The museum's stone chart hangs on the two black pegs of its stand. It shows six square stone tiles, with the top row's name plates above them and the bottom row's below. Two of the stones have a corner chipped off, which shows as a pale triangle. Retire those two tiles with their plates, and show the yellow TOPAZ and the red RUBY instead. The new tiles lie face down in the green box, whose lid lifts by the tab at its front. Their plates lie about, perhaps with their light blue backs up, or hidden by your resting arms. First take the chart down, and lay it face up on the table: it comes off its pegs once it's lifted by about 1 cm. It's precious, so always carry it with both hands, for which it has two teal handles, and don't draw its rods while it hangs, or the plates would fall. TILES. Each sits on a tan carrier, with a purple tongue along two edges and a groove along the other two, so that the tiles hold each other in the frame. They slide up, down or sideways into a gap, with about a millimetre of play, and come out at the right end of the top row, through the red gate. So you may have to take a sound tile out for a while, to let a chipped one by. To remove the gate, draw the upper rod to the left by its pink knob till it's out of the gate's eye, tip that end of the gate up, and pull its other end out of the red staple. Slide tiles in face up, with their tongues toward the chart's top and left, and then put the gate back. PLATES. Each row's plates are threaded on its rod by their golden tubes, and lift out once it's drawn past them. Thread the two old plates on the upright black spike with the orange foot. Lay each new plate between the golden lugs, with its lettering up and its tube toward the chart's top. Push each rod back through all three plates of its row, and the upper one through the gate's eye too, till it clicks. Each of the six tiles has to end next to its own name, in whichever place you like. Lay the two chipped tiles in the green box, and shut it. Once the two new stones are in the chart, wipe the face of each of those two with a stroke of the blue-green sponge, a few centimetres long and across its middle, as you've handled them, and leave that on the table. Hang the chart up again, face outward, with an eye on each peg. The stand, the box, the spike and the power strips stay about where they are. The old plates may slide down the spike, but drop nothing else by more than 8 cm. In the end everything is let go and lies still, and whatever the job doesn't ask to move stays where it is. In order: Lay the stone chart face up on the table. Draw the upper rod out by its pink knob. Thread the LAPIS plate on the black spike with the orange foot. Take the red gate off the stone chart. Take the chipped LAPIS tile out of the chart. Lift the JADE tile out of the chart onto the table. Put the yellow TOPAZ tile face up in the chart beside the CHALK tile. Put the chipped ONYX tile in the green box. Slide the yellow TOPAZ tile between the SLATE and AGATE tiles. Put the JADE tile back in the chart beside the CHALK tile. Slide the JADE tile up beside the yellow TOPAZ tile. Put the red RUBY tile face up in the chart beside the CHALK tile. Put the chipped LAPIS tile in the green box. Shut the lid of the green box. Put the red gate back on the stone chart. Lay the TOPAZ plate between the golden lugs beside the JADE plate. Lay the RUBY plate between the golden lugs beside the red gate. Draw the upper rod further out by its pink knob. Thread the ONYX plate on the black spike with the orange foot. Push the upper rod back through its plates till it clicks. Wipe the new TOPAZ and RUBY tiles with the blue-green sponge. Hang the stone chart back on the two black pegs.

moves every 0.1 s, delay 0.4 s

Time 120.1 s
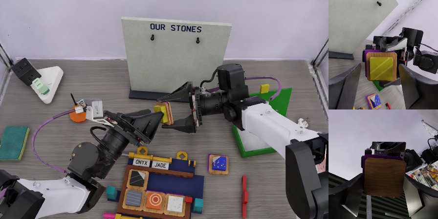C557 R498658350402521501515572432062 L494652349554476581548430448061

L500505499
L500502500
hold
hold
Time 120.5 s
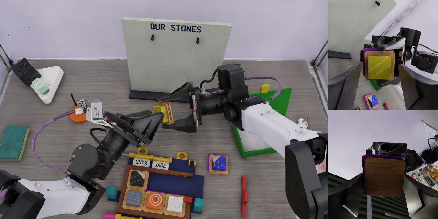C557 R498658350402521501515572432062 L494653348554477581547428448061

L503501502499503501500
L506502503499505502500
L509503504498507503500
L509502504499507503500
L508498504499506502500
L505496504500504501500
L503495505
